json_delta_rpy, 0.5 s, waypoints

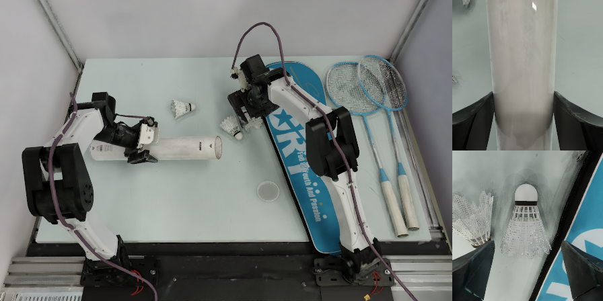R 470 -61 48, 36 21 -91, 50 -87 0, 80. L 327 226 100, 10 -77 -63, -97 7 -23, 63. Camera -183 3 947, 51 2 -86, 0 -100 -2

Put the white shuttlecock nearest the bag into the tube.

{"right": {"position": {"x": -6.5, "y": -2.8, "z": -20.8}, "rotation": {"roll": -1.0, "pitch": 1.9, "yaw": 0.0}, "grip": 0.87}, "left": {"position": {"x": 0.0, "y": 0.1, "z": -0.3}, "grip": 0.56}}
